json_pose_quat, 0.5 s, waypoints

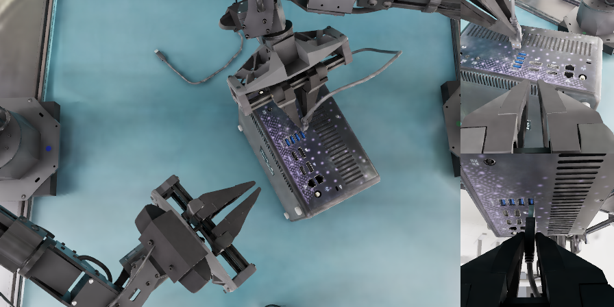R -28 -63 255, -55 -28 -79, 42 -91 2, 7. L -128 13 274, 61 -75 -25, -78 -63 1, 5. Camera -185 24 793, 20 2 -98, -4 -100 -3
{"right": {"position": [-0.028, -0.063, 0.255], "rotation": [0.080, 0.923, 0.202, -0.317], "gripper": 0.007}, "left": {"position": [-0.128, 0.013, 0.274], "rotation": [0.266, 0.717, -0.337, 0.549], "gripper": 0.005}}

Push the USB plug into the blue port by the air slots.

{"right": {"position": [-0.033, -0.066, 0.251], "rotation": [0.064, 0.922, 0.207, -0.321], "gripper": 0.000}, "left": {"rotation": [0.266, 0.717, -0.336, 0.549]}}
